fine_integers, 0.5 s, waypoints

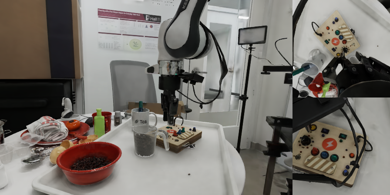R 531 -103 103, -1 0 -100, -56 83 1, 45. Camera 361 491 293, 39 -90 -17, -92 -40 2
53061,-10338,10300,9082,-29948,-103,4502

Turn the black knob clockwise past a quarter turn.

53811,-10629,10206,9354,-29987,-52,4524
